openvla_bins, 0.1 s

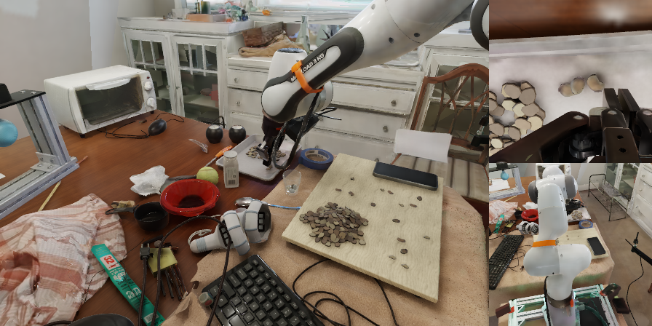R 72 -5 911, -12 79 61, -59 44 -68, 7. Camera 501, 0 -86 -51

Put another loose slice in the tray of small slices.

128 129 128 129 128 128 0
